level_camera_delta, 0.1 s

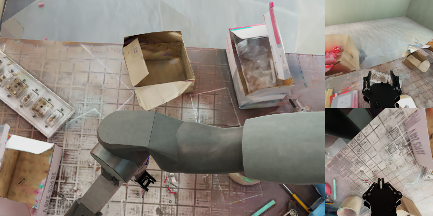R -53 910 161, 0 100 1, -76 -1 65, 5. L -326 736 351, 30 56 77, 94 -2 -35, 70. Camera 949, 0 95 31, 100 0 0

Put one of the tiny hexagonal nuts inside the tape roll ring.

R513496501500501499495
